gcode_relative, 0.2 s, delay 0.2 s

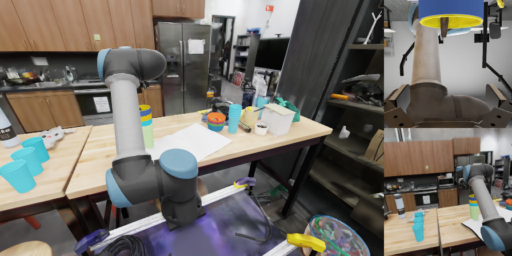R 473 44 317, -99 1 -11, -1 -100 1, 85. Camera -360 127 520, 79 -38 -48, -43 -90 0

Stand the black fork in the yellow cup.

G91 G1 X0.0 Y0.0 Z0.0 A0.0 B0.0 C0.0 S84.6
